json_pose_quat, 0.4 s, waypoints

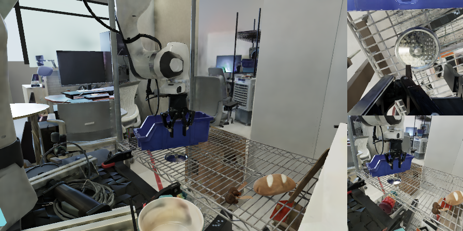R 558 132 68, -1 -3 -100, 96 -30 0, 50. Camera 73 -496 352, 57 78 -25, 80 -59 0
{"arm": {"position": [0.558, 0.132, 0.068], "rotation": [0.009, 0.805, 0.594, -0.014], "gripper": 0.050}}

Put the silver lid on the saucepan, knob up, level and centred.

{"arm": {"position": [0.553, 0.137, 0.024], "rotation": [-0.003, 0.800, 0.600, -0.001]}}
